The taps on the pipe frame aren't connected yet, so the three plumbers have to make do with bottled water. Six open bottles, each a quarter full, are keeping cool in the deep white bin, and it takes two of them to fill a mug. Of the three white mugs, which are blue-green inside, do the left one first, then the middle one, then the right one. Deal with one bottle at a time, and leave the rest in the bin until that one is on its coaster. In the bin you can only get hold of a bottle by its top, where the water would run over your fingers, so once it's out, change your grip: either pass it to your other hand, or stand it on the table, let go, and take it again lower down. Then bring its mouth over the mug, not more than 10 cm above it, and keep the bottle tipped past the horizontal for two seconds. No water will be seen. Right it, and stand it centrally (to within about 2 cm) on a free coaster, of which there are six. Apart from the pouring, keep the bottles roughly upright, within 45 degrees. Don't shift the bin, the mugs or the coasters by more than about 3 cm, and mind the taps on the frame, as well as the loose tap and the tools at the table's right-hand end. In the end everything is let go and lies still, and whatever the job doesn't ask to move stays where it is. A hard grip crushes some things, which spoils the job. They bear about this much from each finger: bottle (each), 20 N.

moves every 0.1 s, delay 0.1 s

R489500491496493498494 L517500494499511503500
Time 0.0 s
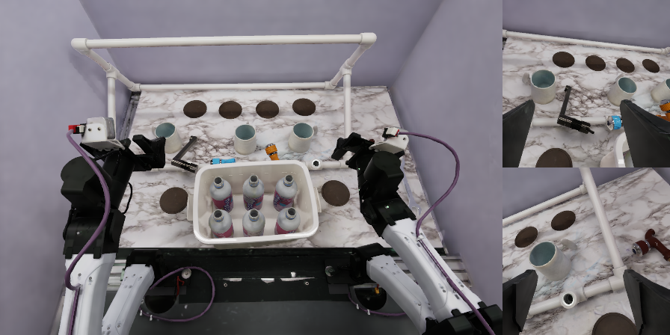C561 R578658360516514598594528481092 L435630344508504600597478493092

R478500481493485496494 L535499488498523505500
R464502467489476493488 L553499479498535508500
R455498457487469491488 L566495473499544510500
R447495448487461489489 L575489466503552511500
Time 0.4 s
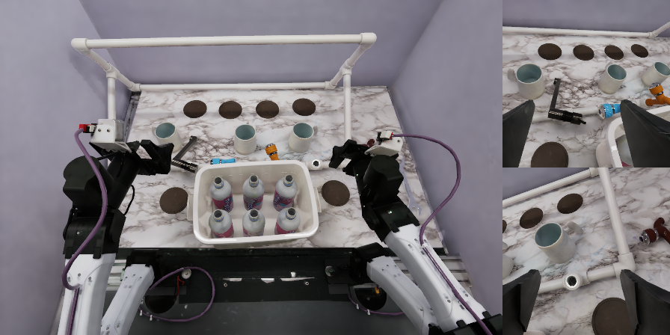C561 R570660353500522598597524495079 L445634341529510595594480473092

R444496441485457487495 L578484462506557512500
R441495436488452486500 L576485462508559511500
R440491434491450485500 L573486462510559511500
R442486436495449486500 L566486463511557509500
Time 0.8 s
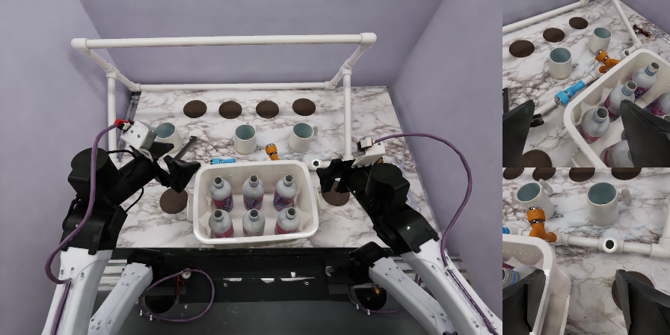C561 R554658339466532588594517530075 L464632333568513573574488434092

R444482439499449487500 L561485462513555508500
R448482446502452488500 L551484466513547505500
R449485450505454489500 L543485470512541504500
R456493459506460491500 L529489478509529502500
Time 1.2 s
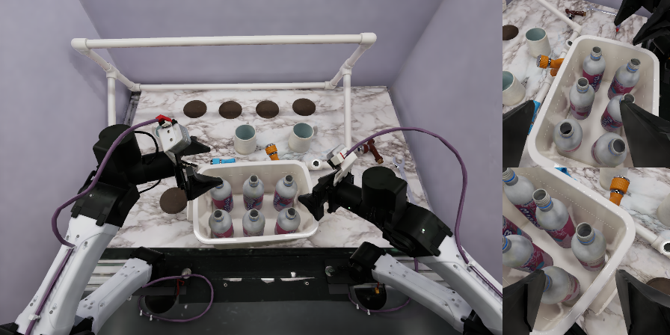C561 R536654321431540561569509572075 L482632326593516532533496406092

R463498467507467494500 L519491486506519502500
R476499481506479496500 L509497495503509501500
R484499490504488498500 L504499499501502501500
R490495497504494500500 L501495499
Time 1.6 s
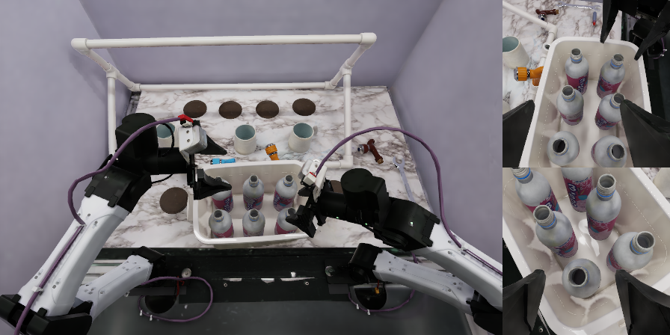C561 R526657311420547538544503590075 L488634325597519517518498402092

R493492500503497502500 L501494498
R495490501504498503500 L501494498
R495490501504498503500 L501494498
R495490501504498503500 L501494498
R495490501504498503500 L501494498
R495490502503498503500 L501494498
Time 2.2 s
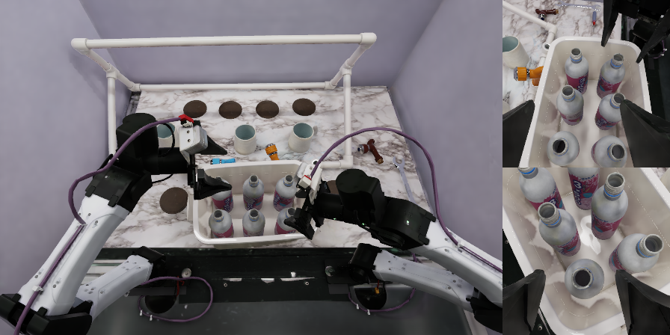C561 R525658310420548536542502591075 L488634325597519517517498402092

R496491502503499502500 L500494499
R498493501 L500494499
R499494501 L499495500
R499495501 L499497500
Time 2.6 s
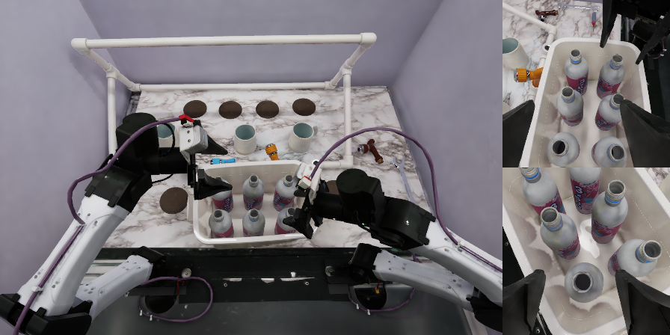C561 R524657311419546535540501592075 L488633325597519516517499401092

R500496501 L499499499
R500497501
hold
hold
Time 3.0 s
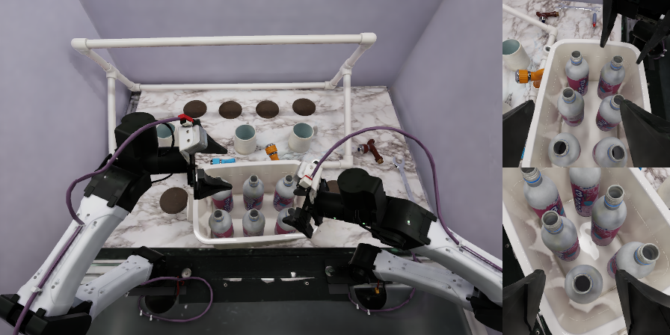C561 R524655311418545536540500592075 L488632324597519517517499401092

hold
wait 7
R498510501500500501494
R496518503501500503494
R496530503501500503488
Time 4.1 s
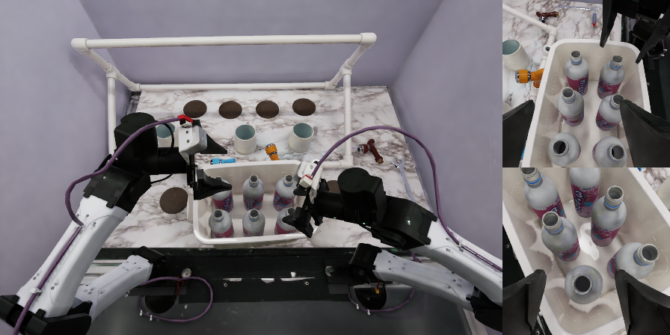C561 R524655311418545536540500592071 L488632324597519517517500401092

R497541503500500501488
R500536500500500500488
R502527500499500500488
R501516500500500501488
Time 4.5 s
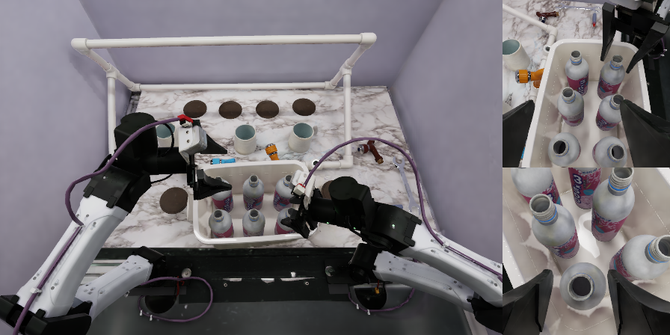C561 R523666311419547535540500592056 L488632324597519517517500401092

R501510500500500501490
R500508500500499501495
R500508500
R501508500
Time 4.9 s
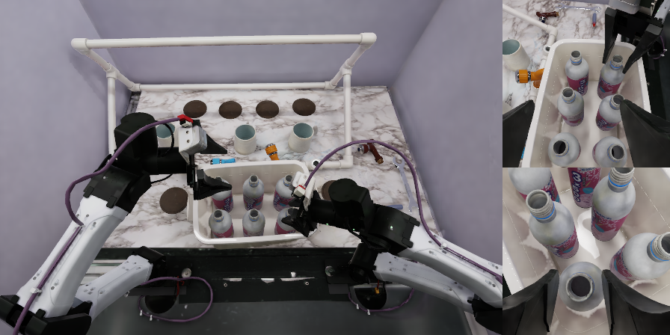C561 R523667311419546536540500591045 L488632324597519517517500401092

R501509500
R501508499
R500505499
hold
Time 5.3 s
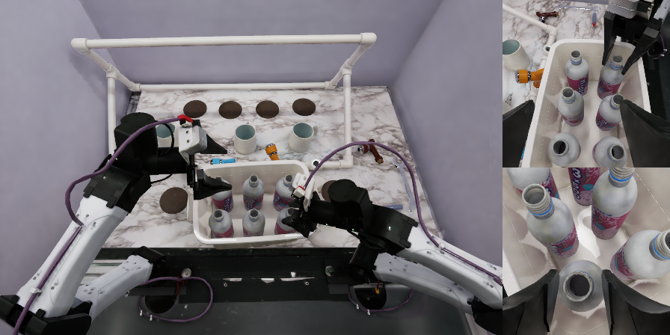C561 R524670311419546535540501592045 L488632324597519517517500401092

hold
hold
hold
hold
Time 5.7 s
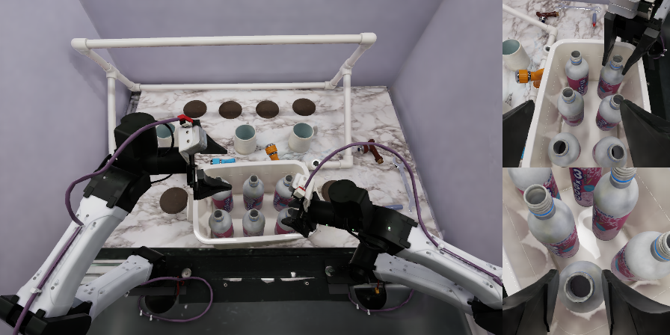C561 R523669311418546535539501592045 L488632324597519517517500401092

hold
R501500500500501499494
R501500500500501499494
R501500500500501499488
R501500501500501500488
R501500500499501500488
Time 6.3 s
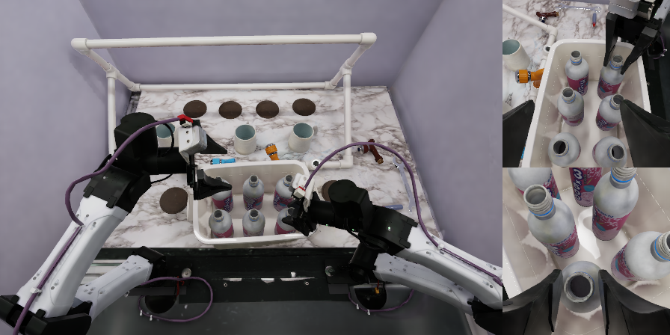C561 R523669311418546535539501592034 L488632324597519517517500401092

R501500500499501500488
R501500500499501500488
R501501500499501500488
R501500500500500500494
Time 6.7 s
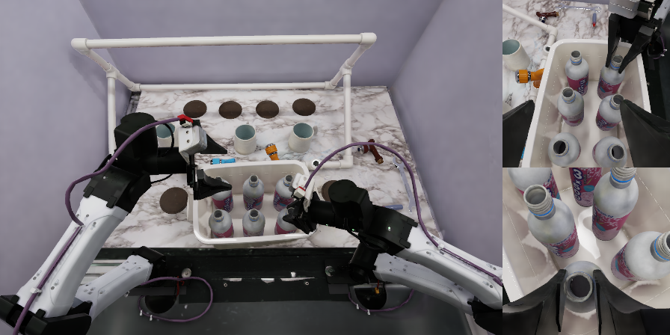C561 R523669311418546535539501592026 L488632324597519517517500401092

R501501500500500499494
R501486498499497498494
R502471496499494497504
R504452493498491496500
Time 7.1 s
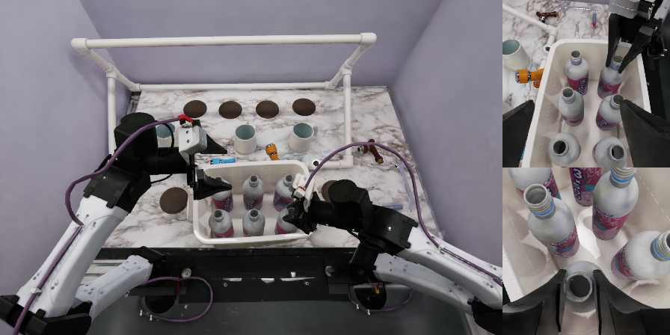C561 R524668311419548534539501592026 L488632324597519517517500401092

R503435492498489497500
R503426489497487497500
R504424487496487496500
R500424489497487497500
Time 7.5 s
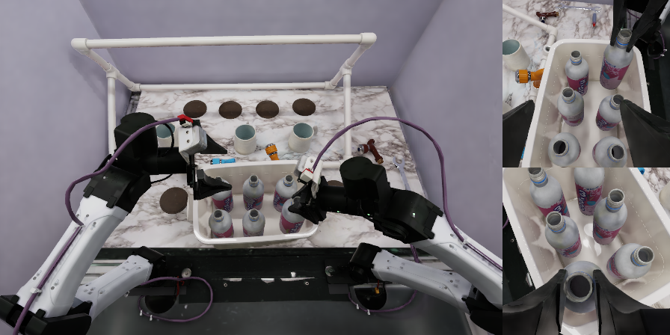C561 R525648311418548530535501594026 L488632324597519517517500401092

R496426493498488498500
R481435502499489500500
R468443511500490501500
R452453519502490502500
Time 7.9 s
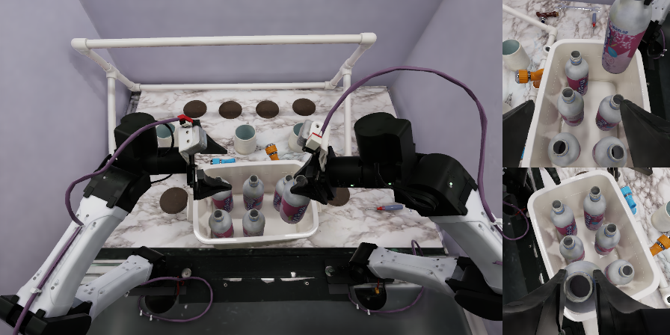C561 R521624313416548524528501596026 L488632324597519516517500401092

R441457524504490504500
R439464522505490507500
R441468519506490508500
R455488514503492505500
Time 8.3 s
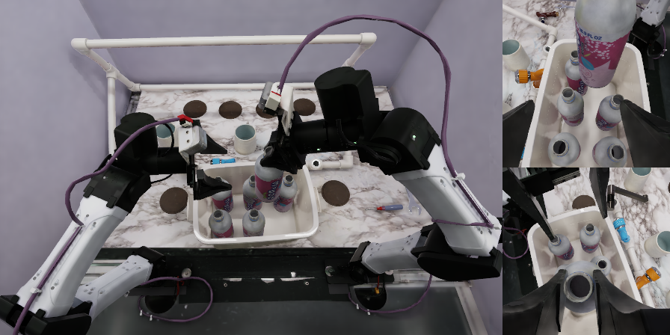C561 R504614323414548520523501597026 L488632324597519516517500401092

R465501512501493502500
R479503505500494501500
R487497500501495502500
R491490497502495504500
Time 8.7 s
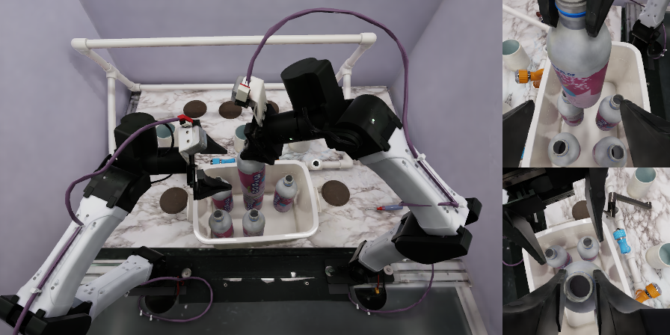C561 R495617327415550517521503598026 L488632324597519516517500401092

R494485496503495505500
R495485495503495505500
R495486495503495505500
R495490496503496504500
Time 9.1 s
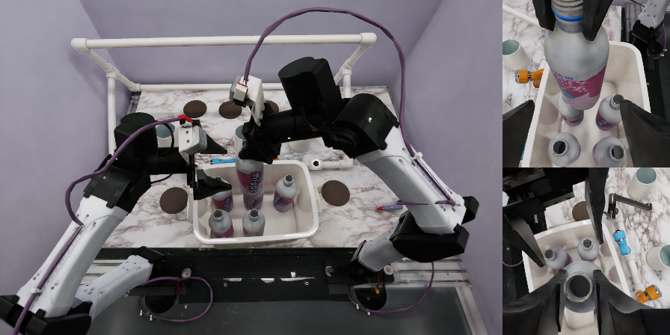C561 R495616327415549516520502598026 L488632324597519516517500401092

R495494497502497503500
R496495499502498502500
R497496500
R499497501
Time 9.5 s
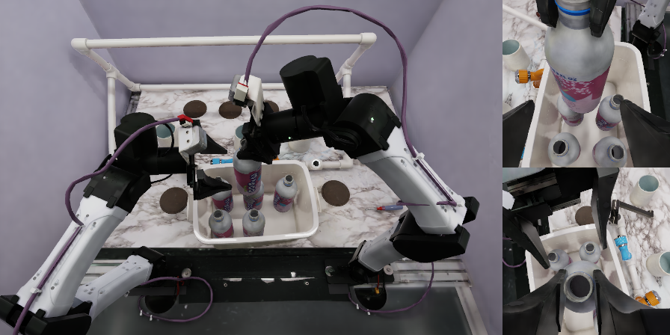C561 R494615326413547514517501599026 L488632324597519516517500401092

R499499502
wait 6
L511496507501499499500
L522492513502497498500
L533490514502496498500
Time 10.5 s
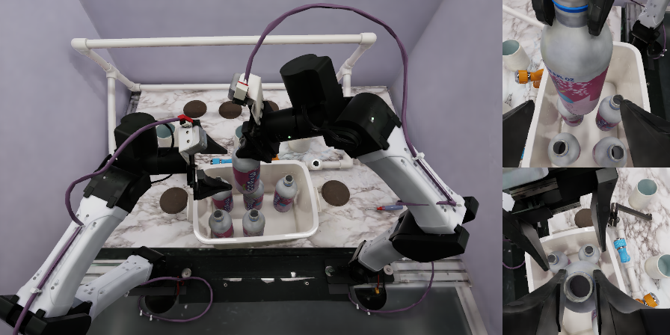C561 R493614326412546514516500599026 L489632324597518516516500401092

L539488516503495498500
L531493513501495499494
L523498511500496500494
L511496509500496500493
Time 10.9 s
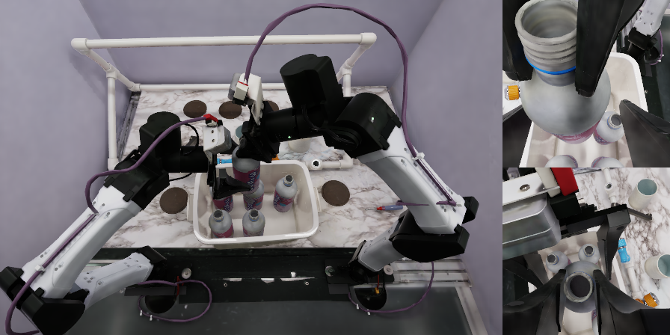C561 R493614326412546514516500599026 L500633324597520513513498401087

L506494509501496499500
L504493509501496499500
L503493508502496499500
L503493508502497499500
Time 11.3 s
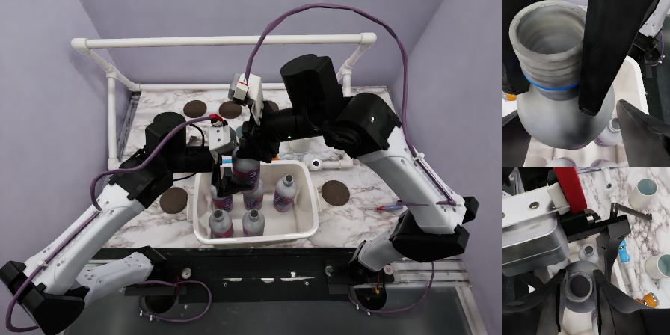C561 R493614326412546514516500599026 L501634325597520513514498401085

L503492507502497499500
L503493506502498499500
L502495504
L501498502
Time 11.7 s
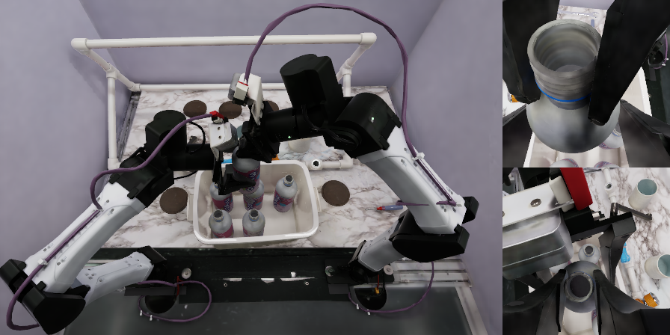C561 R493614326412546514516500599026 L502632326597520515516499401085

hold
hold
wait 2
L500500500500500500494
L500500500500500500494
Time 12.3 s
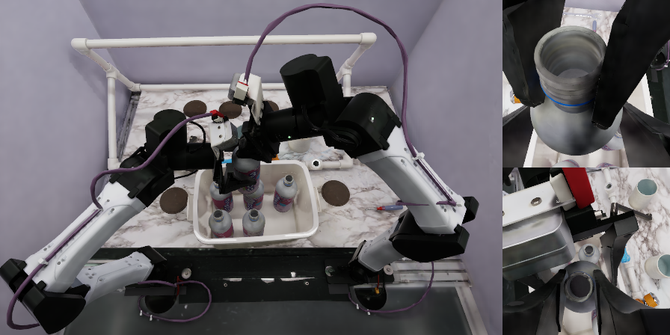C561 R493614326412546514516500599026 L502632327597519516516500401084

L500500500500500500488
L500500500500500500488
L500500499500500500488
L500500500500500500488
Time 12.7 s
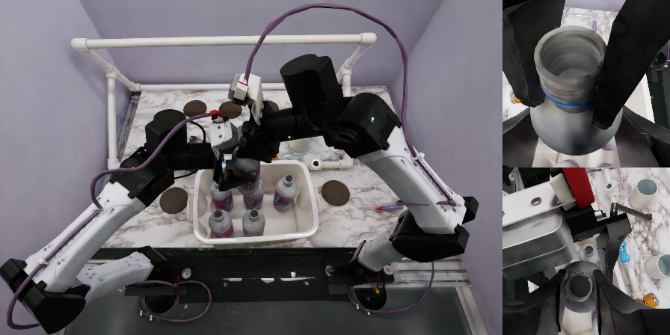C561 R493614326412546514516500599026 L502632327597519516516499401069

L500500499500500500488
L499500500500500500488
L499500500500500500494
L500500500500500500494
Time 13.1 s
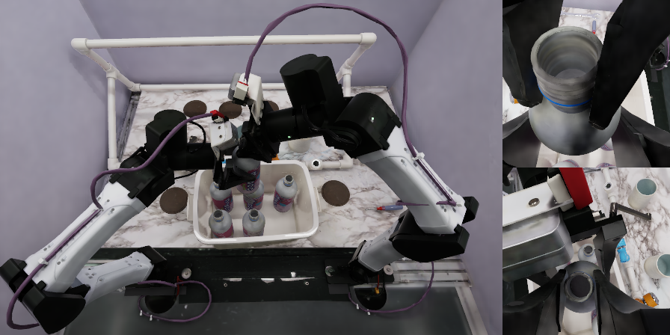C561 R493614327413546515517500599026 L502632326597519516516500401064

L500500500500500500494
L499500500500500500504
R500501499499500500540
R500501499499500500540
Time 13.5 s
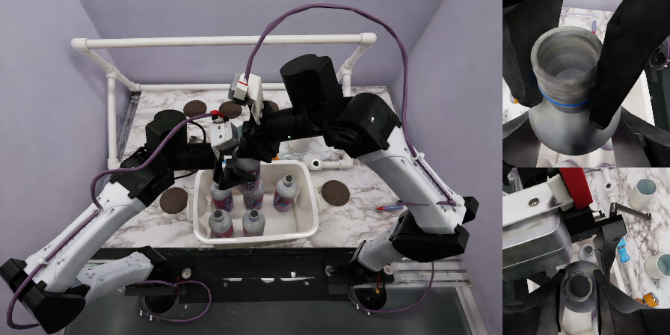C561 R493614327413546515517500599029 L502632326597519516516500401064

R515498497500501501540
R530496495501501502511
R542504502503508504507
R550510510505514506500
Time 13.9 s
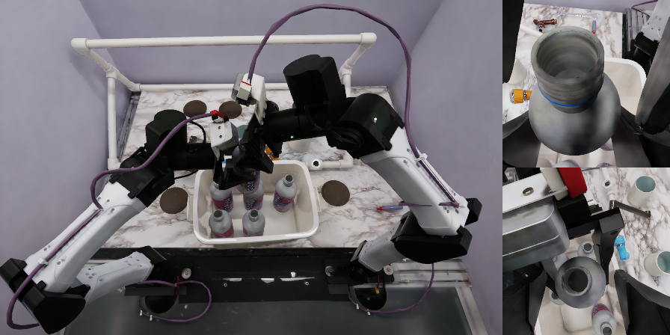C561 R497615327413547516519501598073 L502632326597519516516500401064

R547530520506519507500 L491493505499498500500
R541544532507524507500 L481486511497496501500
R532562538505527506500 L468482525496490501500
R527568538504527506500 L460483535495486500500
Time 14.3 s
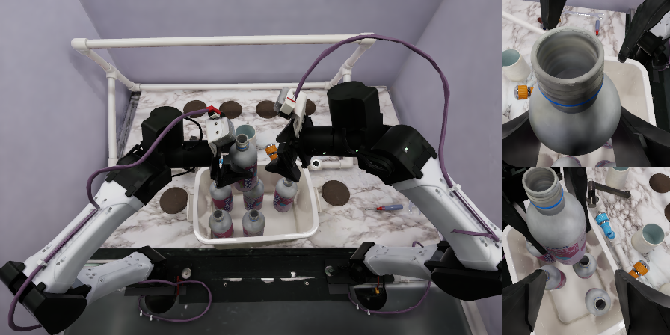C561 R515629332417543536539498592073 L497628331596519522522499403064

R521563531503523506500 L453496551495480499500
R519555524503520505500 L450507563494477497500
R513538514502513504500 L446516571493473495500
R510529506500508502500 L445517574494472492500
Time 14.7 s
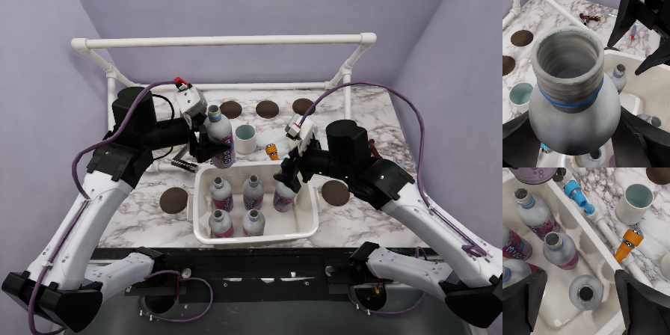C561 R521649337425544548554499584073 L483627347588520542544495410064

R507517499498503501500 L446523572494472488500
R506512494497501499500 L446529571494471486500
R505509494497500499500 L448539568494471482500
R504509494497500499500 L449542564495471480500
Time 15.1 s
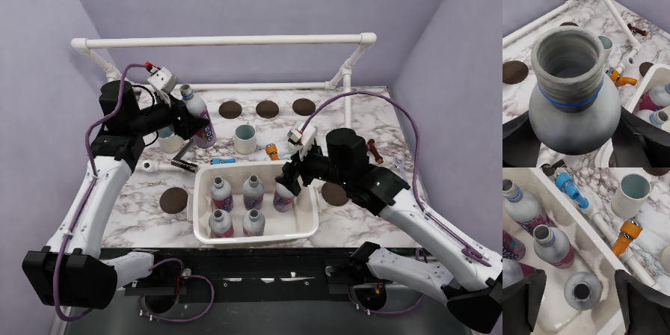C561 R522653338426544551556499583073 L465634368574517565567483428064

R504510495497500499500 L452546557494473477500
R504510495497500498500 L454545551494474475500
R504510495497500498500 L463546540489478471500
R504510495497500498500 L470547530483482468500
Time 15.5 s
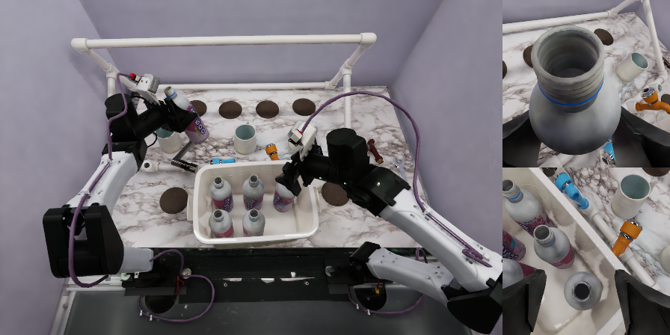C561 R522653337426544551556499583073 L451653385558514581578460451064

R504509495497500499500 L484544516473487464500
R503508496 L493541506464490460500
R502506497 L500533498458492458500
R500503499 L503528494454493458500
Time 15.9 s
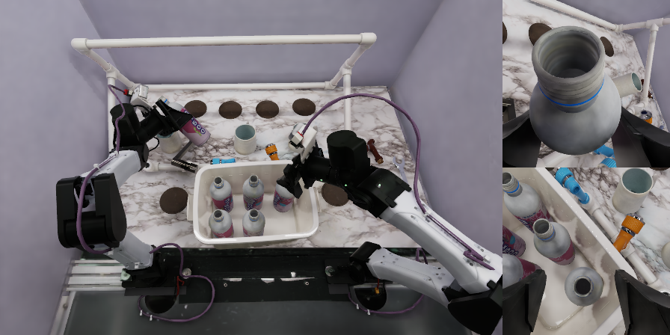C561 R523655336427546550556500583073 L446667391550520584565427478064

L505517493454493458500
L505507493455493459500
L505500493457492461500
L505497493457491462500
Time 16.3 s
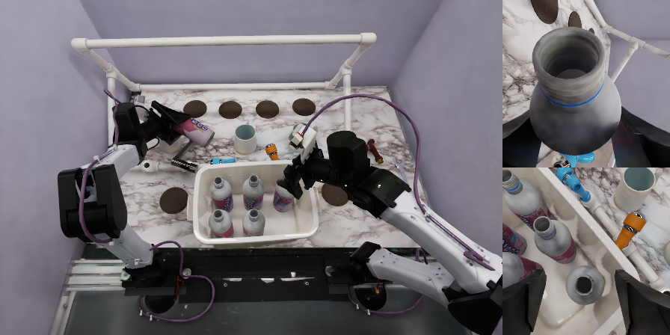C561 R523656336426546550556501583073 L446672391553534578534408517064

L504497494461491466500
L503497495465491470500
L501502496477494480500
L499506498487496489500
